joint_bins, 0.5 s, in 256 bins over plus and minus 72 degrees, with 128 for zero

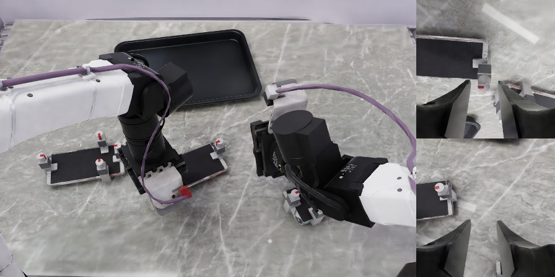R joints 44 74 30 10 22 14, 286 -106 101, 82 27 -51, 32 -95 1, 36. L joints -39 102 73 -64 9 111, 249 110 72, -15 -9 -98, -51 86 0, 36. Camera -116 2 711, 57 0 -82, 0 -100 0

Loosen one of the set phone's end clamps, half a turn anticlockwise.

128 128 128 128 128 128 106 127 132 132 127 127 122 19
